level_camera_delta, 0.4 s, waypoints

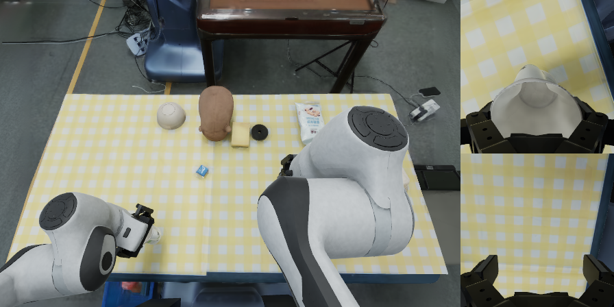R 125 569 134, -13 99 -1, 5 -1 -100, 85. L -257 757 70, 15 99 -3, -36 3 -93, 67. Camera 867, 0 92 40, 100 0 0

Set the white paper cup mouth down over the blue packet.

R393523555499502526500 L496430549489488445499
